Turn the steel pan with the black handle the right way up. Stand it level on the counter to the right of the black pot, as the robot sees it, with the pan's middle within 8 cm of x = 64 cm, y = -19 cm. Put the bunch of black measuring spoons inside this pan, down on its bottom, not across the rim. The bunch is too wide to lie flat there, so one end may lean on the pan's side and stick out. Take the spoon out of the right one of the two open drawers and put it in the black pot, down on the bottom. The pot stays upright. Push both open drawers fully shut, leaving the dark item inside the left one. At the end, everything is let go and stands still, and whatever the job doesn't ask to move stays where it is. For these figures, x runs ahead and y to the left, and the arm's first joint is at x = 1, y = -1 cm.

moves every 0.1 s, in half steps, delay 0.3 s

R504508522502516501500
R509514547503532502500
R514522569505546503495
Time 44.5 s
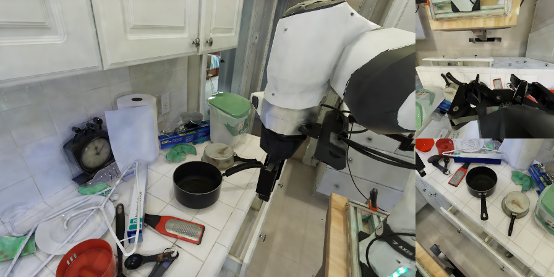C530 R541582337509599512450515415084e649480317

R516526580507552504495
R517528583507556504494
R517528583509556504500
R517528583509556504500
R518528582509556504500
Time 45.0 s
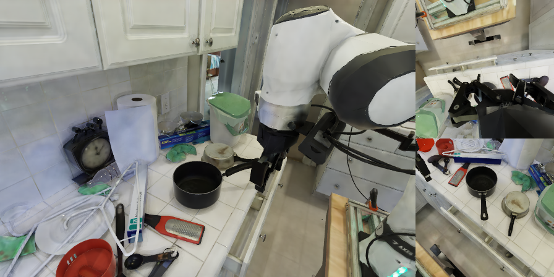C530 R543584346511599511433515427078e648479317

R518528582509556504495
R518528582509556504495
R518528582509556504493
R518528582509556504500
R517528583509556504500
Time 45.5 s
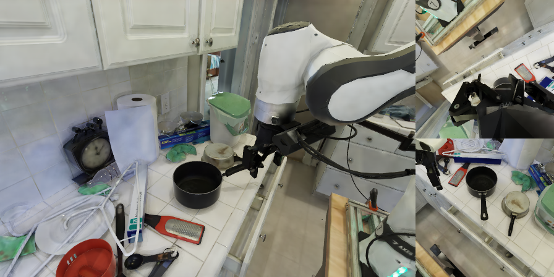C530 R546589360512599510412516456074e644479317

R517528583508556503500
R518528582508556503500
R515528582508556503500
R513526581508556503493
R511524582508556503493
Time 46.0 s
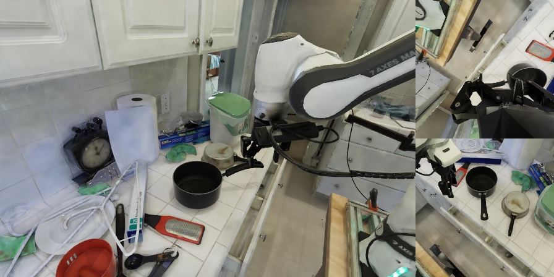C530 R549593375514599510402515490069e638478320

R509522583508556503492
R508522585508556503500
R507524587508556503500
R507524587507556504500
R507526587507556504500
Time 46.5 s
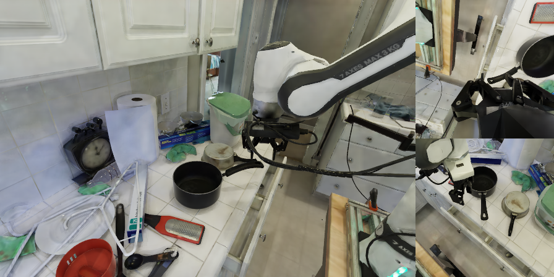C530 R553598389515599509404512525060e633478325

R508526585508556503500
R508526585506556502493
R507526584506556502493
R506526585505556503493
R506526588508556503500
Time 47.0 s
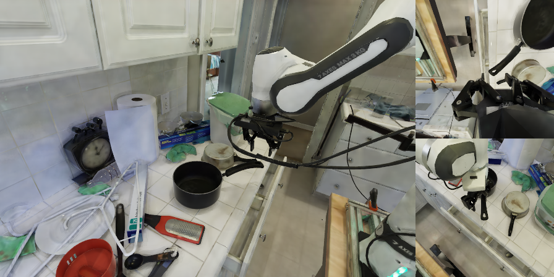C530 R556603404515599508418508557058e627478333

R506526588508556503500
R507528587508556503500
R508532585505556503495
R508536585505556503495
R508544582505556503500
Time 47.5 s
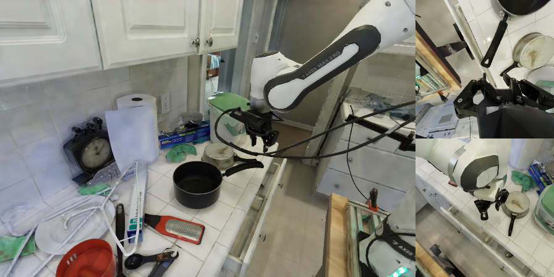C530 R559607418515599506443504582050e623480344

R506550578505556503500
R504556570502552504500
R502554562501546503500
R501548553501540503500
R498532539501528503500
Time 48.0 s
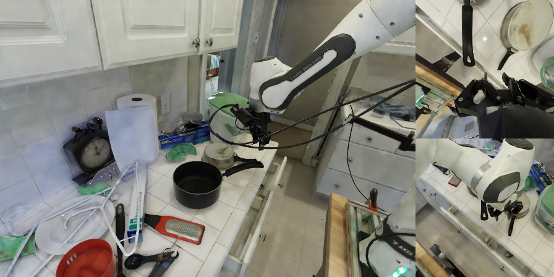C530 R561614431514599503474501597045e620483355

R496526531501524503500
R497522527501520503500
R498520525501520503500
R499520523501518503500
R498518521501518503500
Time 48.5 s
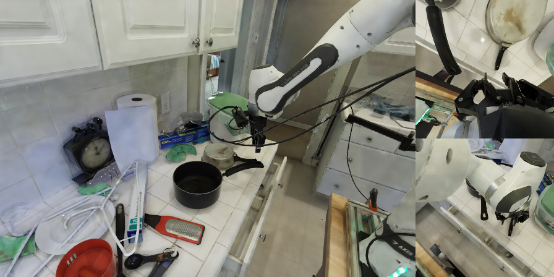C530 R562621438512599500494500600045e617487363

R497518519501518503500
R497518519501516503500
R496516517501514503500
R496512514499512502500
R496506509499508502500
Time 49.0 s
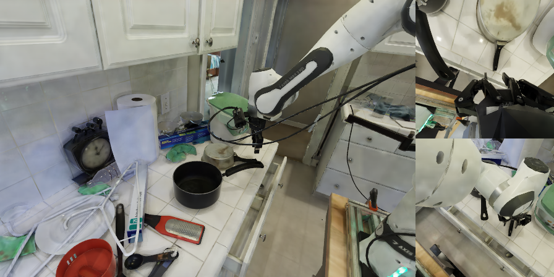C530 R563624441512599500503500600045e616489366

R494502508499506502500
R496500507499506502500
R497500505
R498502503
hold
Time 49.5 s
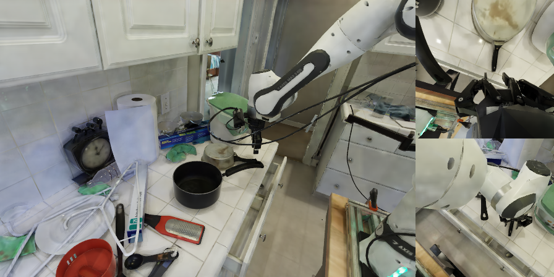C530 R563626442511599499507500600045e615490368

hold
hold
hold
hold
hold
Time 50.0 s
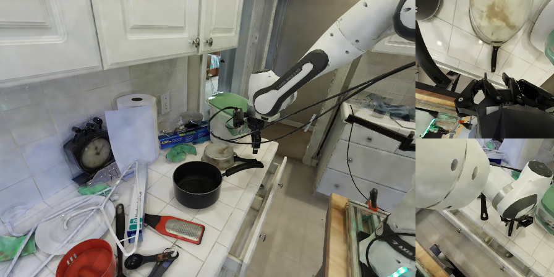C530 R562626443511599499509500600045e615491369

R489508491498500484500
R475520483497502469500
R465536491497500457500
R458550506497500450500
R473564523499498458500
R488570536499500468500
R503560538501500477500e437564533
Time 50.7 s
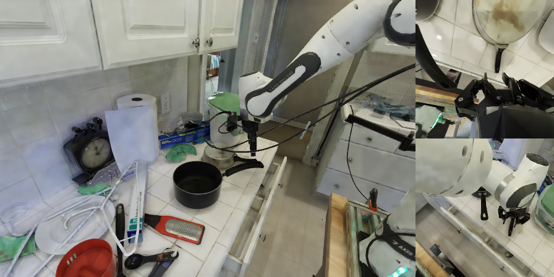C530 R559628439523597496511501599045e610494371

R516548534501498484500e455546518
R516534527502498489500
R512524515501496496500
R509518511
R508512510
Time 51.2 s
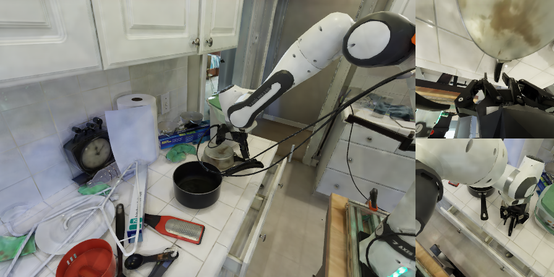C530 R558640443539592495512500599045e598505377

R506514509e484506492
R506516509e479508491
R504520508
R503520507499494502500
R504516505499494502500
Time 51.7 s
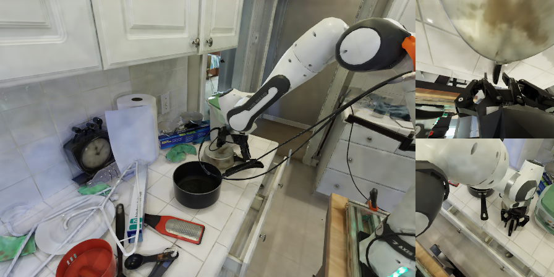C530 R560642444541591495513500599045e596507378

R501512506498494503500
R499506504498494503500
R498504503498494503500
R498504503498494503500
R498504503498494503500
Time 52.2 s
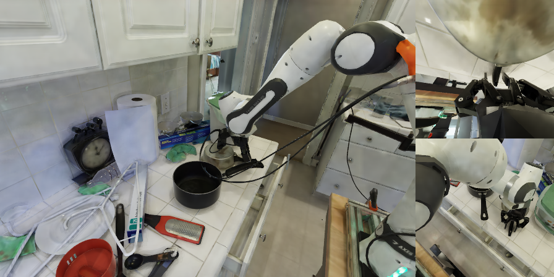C530 R561645444542591495513499599045e594508377

R498504503498494503460
R499504502499496502460
R500502500500498500460
R501502498500498500469
R501500498500500500478
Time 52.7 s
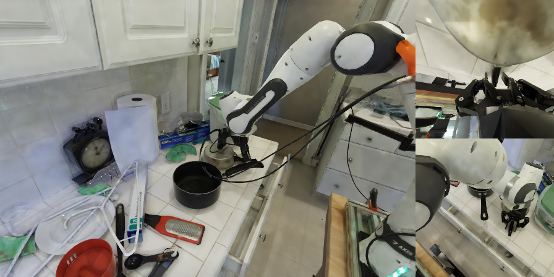C530 R560645445541591495511500599037e594508377

R501500498500500500479
R501500498500500500479
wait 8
R496476502500488507490
R492452509499478512490
R488426511501468517490
R488402514501464520490
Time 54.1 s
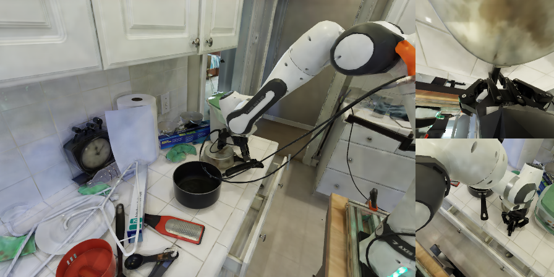C530 R560645445540591496510500600022e594508377

R488384514500460522490
R491378511499458523490
R489378509496456524490
R487380506495456526490
R483382503492456526490
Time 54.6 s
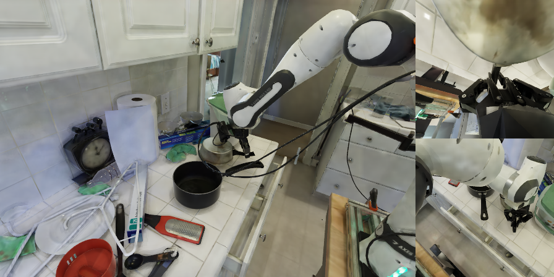C530 R556636449531595502489501599022e599502374

R479384503491456525490
R474386499490456522490
R471386497488456521490
R468388493486456517490
R468386493484456516490
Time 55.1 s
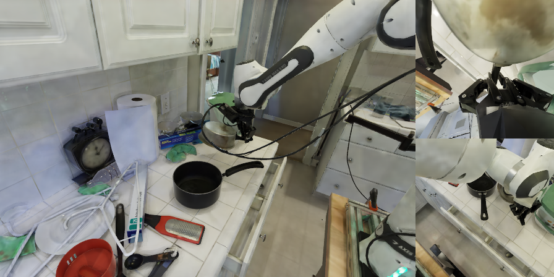C530 R552617452515599505462501592022e608493368

R464386496484456516490
R463384497482456517490
R462386499482456517490
R463386502482456517490
R463386502483456515490
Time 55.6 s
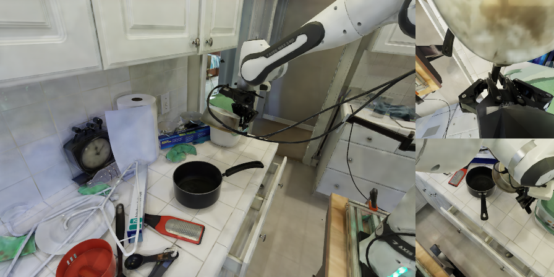C530 R545600452502600500437501577022e613489365

R461386501483456515490
R472414503486468510490
R482444505488482507490
R491472506492492502490
R495486504493496500490
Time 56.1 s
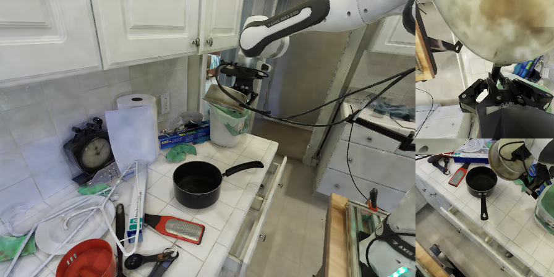C530 R538583451493599490418500557022e615489365

R498488503
R499484502
R501484503
R501486503
R499494502
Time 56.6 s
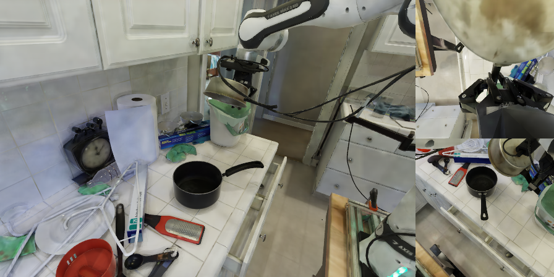C530 R536579451492599487414500551022e614490366

hold
hold
R499504497
hold
hold
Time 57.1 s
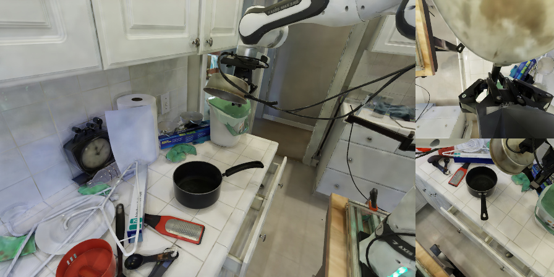C530 R536577452492599486414501551022e614490367

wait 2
R502506497502486501490
R502512494502470501490
R504520491502456501490
R507524490503448499490
R509528489501446498490
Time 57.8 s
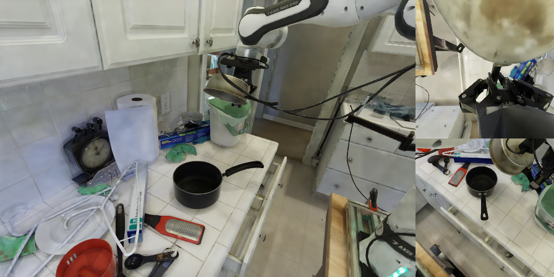C530 R536578452492599485413500549022e614490368

R513528492502444497490
R514528493503444495490
R515528496505442496490
R515526496505442496490
R516526494505442496490
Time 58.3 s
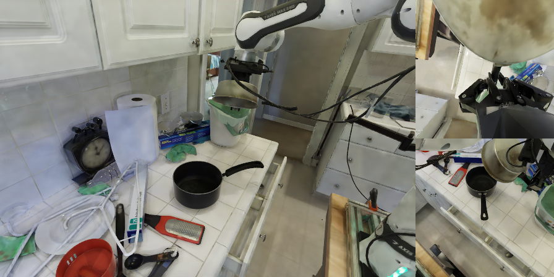C530 R535581449495598483402498520022e613491369

R516526494503442495490
R517528492503442495490
R517528492503442495490
R517528492505442496490
R517528492505442496490
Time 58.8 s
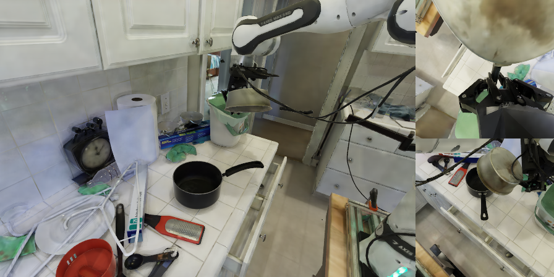C530 R535585448500599484401498484022e612492370

R517526492505442496490
R516528494507442497490
R515528496507442497490
R516530498508442498490
R513530499508442498490
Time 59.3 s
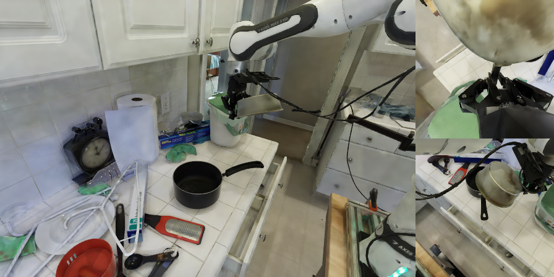C530 R536589446506599485413497451022e611493371

R514536497508442498490
R514542497507442497490
R513554494507442497490
R513566494505442496490
R513580492506440494490
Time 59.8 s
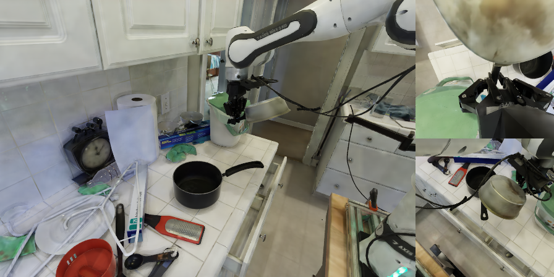C530 R536594444510599488435497424022e611493371

R513592492506440492490
R512598489506442492490
R511602488506442492490
R507576493506456494490
R506574492506456494490
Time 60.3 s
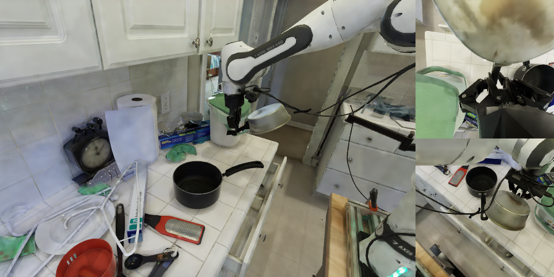C530 R538606441516598492464498407022e610495373

R506574492504452493490
R504558493506460494490
R503568492506462492490
R503572492506464492490
R502558497506470492490
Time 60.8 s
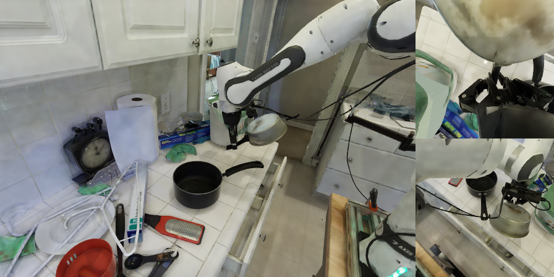C530 R539622439521598496490498401022e607499377

R501558498507478490490
R502552504508484488490
R501538510508488491490
R500534514509492482490
R502528516509494475490
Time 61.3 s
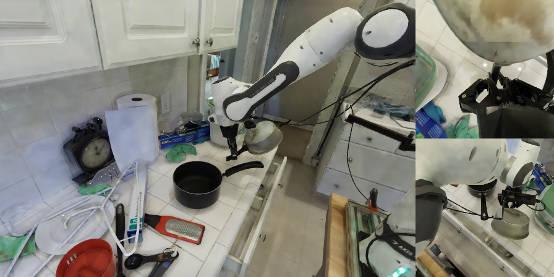C530 R540634436527596498505497400022e604504380

R502522516509496475490
R502520516512498472490
R503518517513498470490e442542493
R508516517512498467490e440548493
R503512517512498474490
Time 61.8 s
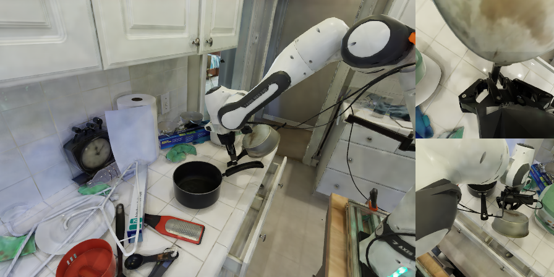C530 R541640436537593499509496400022e599509382

R504516515512498467490
R508520517512498460490
R508522517512498453490
R505526518514496450490
R501528517513496463490
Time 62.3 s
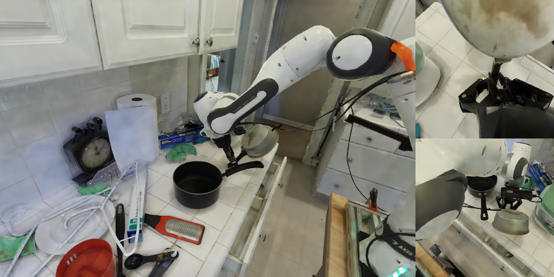C530 R542640436551586501508496400022e591516381

R499528516511498476490
R498528518511498488490
R498526518511498495490
R497522515511498495490
R497518515509498497490
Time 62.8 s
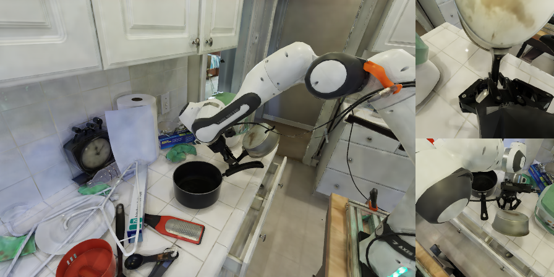C530 R543641436569572503508496400022e582527381

R497514512509496497490
R498508511508496498490
R497504508507496497490
R497500505
R498496503
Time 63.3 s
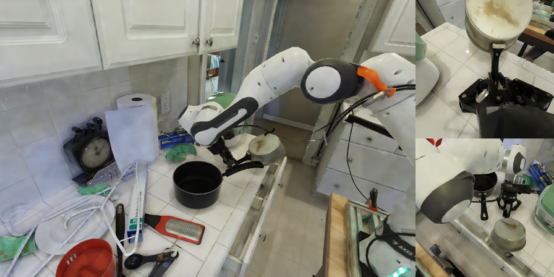C530 R543643437570571504508498400022e580530381

R501494503
R502492501
R503494502
R503494499
R503494499
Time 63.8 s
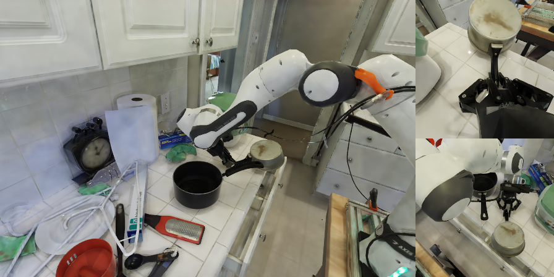C530 R543644438571570507510500400022e579531380

R504494498
R504494498
R504494498
R504494498
R504496498
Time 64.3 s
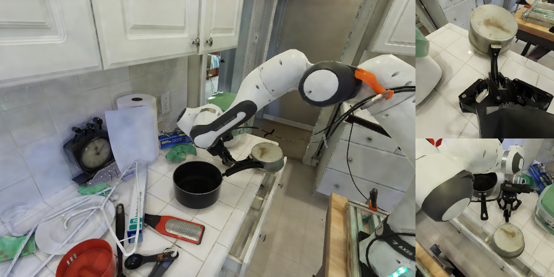C530 R543644438571570507510500400022e579531380

R504496498
R504498498
R505498496
R505498496
R505498496
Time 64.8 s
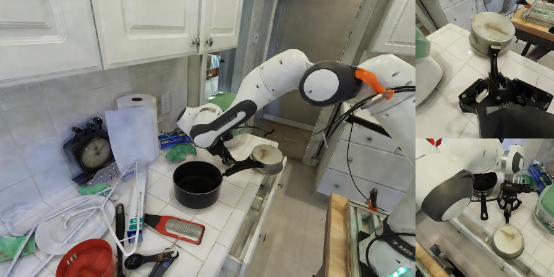C530 R542644438571570507510501400022e579531380

R505498496
R502500497
hold
hold
hold
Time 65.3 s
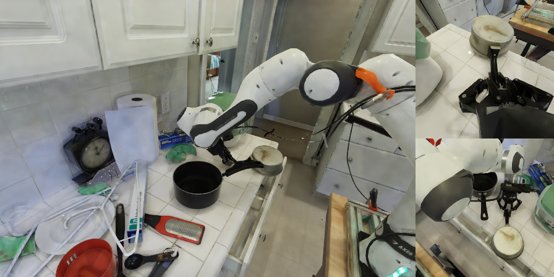C530 R543644438571570507509501400022e579530380

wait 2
R503474499498500513490
R510448499497500527490
R513422499496502538490
R518404498494504544490
R521394494496508545490
R518392491498510547490
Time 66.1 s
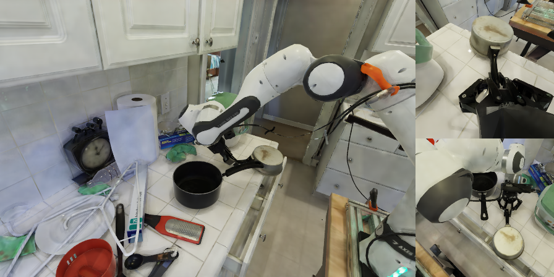C530 R543641439567574507510500401022e583525380

R513392487498512547490
R508392488499514545490
R497386493500518543490
R487382498501520542490
R475378505503522538490
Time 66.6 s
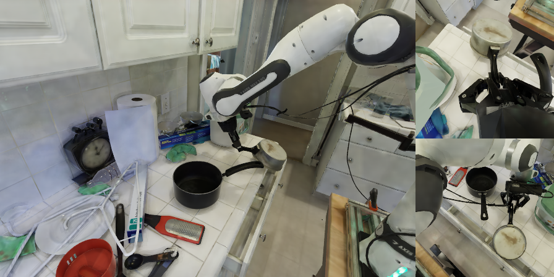C530 R546621440546589502504500400022e599504376

R467376509504524537490
R461376512504526537490
R457376514504526537490
R467412514503518528490
R472448513502512518490
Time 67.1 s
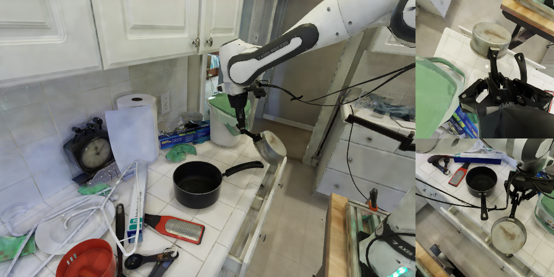C530 R545599440526597498491500400022e610491367

R478478512499506512490
R479496510499504509490
R479500510500504507490
R481498511500504507490
R481498511500504507490
